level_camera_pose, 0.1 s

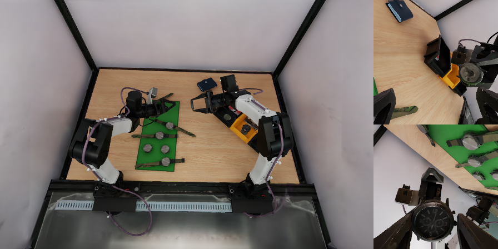R 62 783 557, -91 41 5, 22 59 -78, 47. L -56 807 564, 87 26 42, 41 -85 -33, 87. Camera 972, 3 87 50, 100 -3 0
R516696389409541505522559422047 L486702391587526542541415467087

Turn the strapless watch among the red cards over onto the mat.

R510693388403524491522559422037 L494693385596504527516413454088
